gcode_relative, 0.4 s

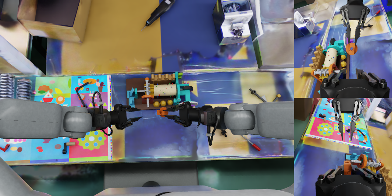R 340 -54 158, 21 72 -67, 95 2 32, 18. L 338 46 165, 23 -69 -68, -96 -6 -26, 27. Camera 136 23 1135, 26 -1 -96, -3 -100 0

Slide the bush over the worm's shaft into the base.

T1 G91 G1 X0.0 Y0.0 Z0.0 A0.0 B0.0 C0.0 S0.0
T2 G91 G1 X8.8 Y55.3 Z-4.2 A-0.1 B4.5 C4.7 S26.8
